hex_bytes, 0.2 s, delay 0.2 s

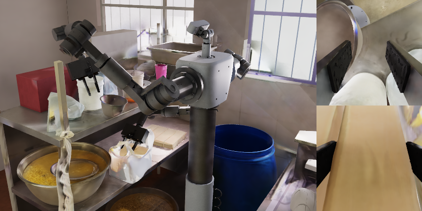R -205 973 1835, -43 65 -63, -84 -2 55, 75. L -324 503 1582, 28 95 -11, -84 19 -51, 40. Camera 1102, 0 34 94, 100 0 0

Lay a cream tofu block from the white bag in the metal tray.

8348007D17FC80580E3C9800800800800800800939
